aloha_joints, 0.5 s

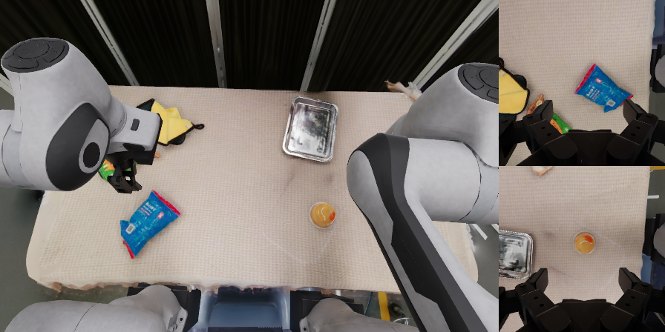R joints -1 -41 0 -154 0 112 45, 325 -254 316, -1 0 -100, -100 0 1, 85. L joints -1 -40 0 -153 0 111 45, 324 247 313, -3 0 -100, -100 1 3, 85. Camera 122 -9 874, 37 2 -93, 7 -100 0
[-0.020, -0.696, 0.004, -2.679, 0.004, 1.945, 0.782, 1.00, -0.017, -0.716, 0.007, -2.690, 0.002, 1.962, 0.778, 1.00]

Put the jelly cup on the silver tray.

[-0.020, -0.696, 0.004, -2.679, 0.004, 1.945, 0.782, 1.00, -0.006, -0.583, 0.027, -2.855, 0.013, 2.236, 0.797, 1.00]
